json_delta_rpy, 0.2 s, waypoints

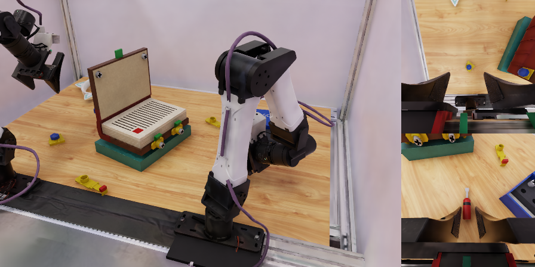R 263 -300 30, 47 79 -38, 87 -50 3, 36. L 257 327 186, 58 -1 -82, -1 -100 0, 89. Camera -556 -440 623, 81 26 -52, 30 -95 0

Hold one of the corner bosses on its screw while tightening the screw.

{"right": {"position": {"x": 4.4, "y": 13.6, "z": -8.6}, "rotation": {"roll": 2.0, "pitch": -0.3, "yaw": -0.3}, "grip": 0.41}, "left": {"position": {"x": 0.2, "y": -0.5, "z": -0.1}, "rotation": {"roll": -0.4, "pitch": -0.1, "yaw": 0.3}}}
